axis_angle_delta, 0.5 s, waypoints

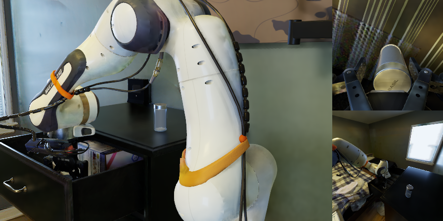R 582 15 -145, 1 0 -100, -90 -43 -1, 72. Camera -349 500 303, 70 -68 -20, -70 -72 0

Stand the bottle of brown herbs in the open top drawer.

position: 0.0 0.0 2.9; rotation: -0.49 0.46 0.74 0.6; gripper: 8.8
